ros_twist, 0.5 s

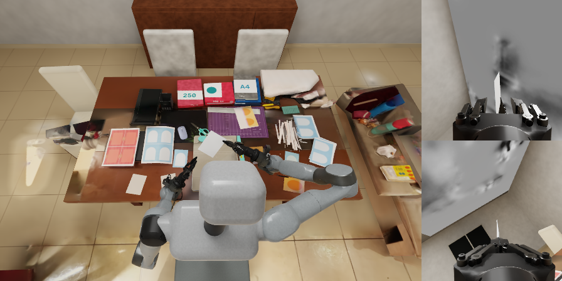R 441 -60 407, 29 91 30, 84 -9 -54, 2. L 377 93 307, 48 -58 66, -81 -1 59, 45. Camera -114 13 1398, 49 0 -87, 0 -100 0

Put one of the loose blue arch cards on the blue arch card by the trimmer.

right_twist: {linear: {x: -0.003, y: 0.021, z: -0.009}, angular: {x: 0.07, y: 0.05, z: 0.08}}
right_gripper: {position: 0.000}
left_twist: {linear: {x: 0.003, y: -0.010, z: 0.005}, angular: {x: -0.06, y: -0.02, z: -0.05}}
left_gripper: {position: 0.044}
